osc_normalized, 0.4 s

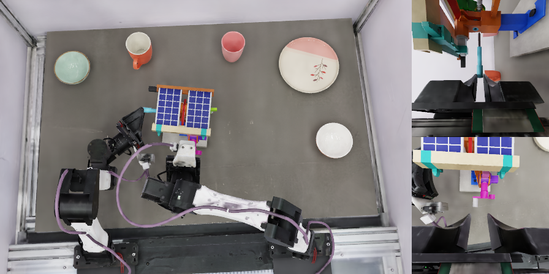R 239 40 161, 76 -11 -64, -13 -99 1, 40. L 423 170 134, 60 -80 -2, -2 1 -100, 15. Camera -14 -11 1441, 26 -1 -97, -5 -100 0

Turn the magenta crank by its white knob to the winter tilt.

[0.000, 0.000, 0.000, 0.000, 0.000, 0.000, 0.08, -0.002, -0.006, 0.000, -0.007, -0.006, 0.002, 1.00]
